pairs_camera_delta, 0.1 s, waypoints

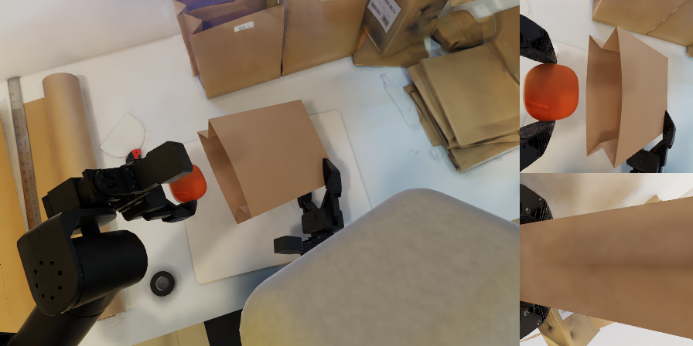R 131 -19 871, -7 -94 34, 54 -32 -78, 69. L -141 21 703, 37 -5 93, 41 91 -12, 70. Camera 909, 0 -27 -96

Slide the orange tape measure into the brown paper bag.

R: position x=+0 y=+0 z=+1 rotation rx=+0.0 ry=-0.2 rz=+0.0 grip=-41 | L: position x=+12 y=+14 z=-23 rotation rx=+0.4 ry=-1.3 rz=+0.2 grip=-41
